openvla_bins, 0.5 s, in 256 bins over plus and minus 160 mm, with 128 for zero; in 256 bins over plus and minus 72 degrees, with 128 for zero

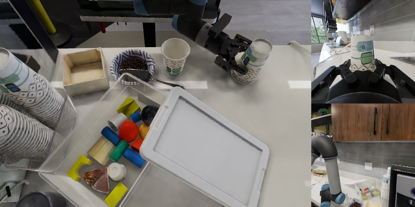R 308 -131 644, 77 59 -25, -64 69 -33, 79. Camera 579, -1 -45 -89

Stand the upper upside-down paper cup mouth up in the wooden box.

128 128 128 128 128 128 237
